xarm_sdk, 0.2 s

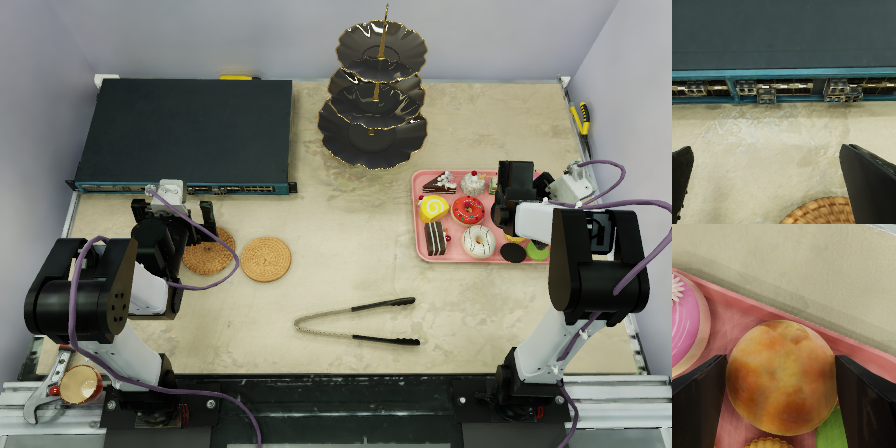R 347 -438 30, 30 -81 -51, -93 -36 2, 65. L 370 299 53, 97 -2 -23, -2 -100 -3, 88. Camera -147 16 954, 47 -2 -88, -2 -100 1
right.set_servo_cartesian([347.3, -438.3, 29.8, 178.0, -59.2, -67.1])
right.set_gripper_position(626)
left.set_servo_cartesian([369.5, 299.3, 53.3, -171.9, -76.4, -9.3])
left.set_gripper_position(850)

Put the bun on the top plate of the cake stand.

right.set_servo_cartesian([345.1, -437.3, 24.1, 177.4, -58.6, -65.7])
right.set_gripper_position(600)
left.set_servo_cartesian([369.7, 299.3, 53.6, -171.8, -76.5, -9.3])
